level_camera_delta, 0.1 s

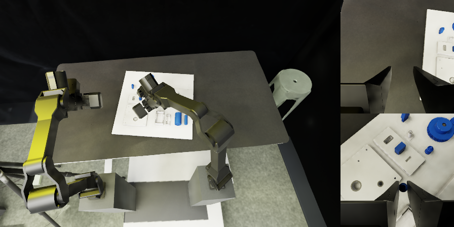R -103 797 475, -34 86 39, 76 0 65, 9. L -359 683 419, -5 82 57, 100 0 8, 32. Camera 865, 0 88 47, 100 0 0

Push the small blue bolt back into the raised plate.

R511497509499504500491 L500500500500500500499
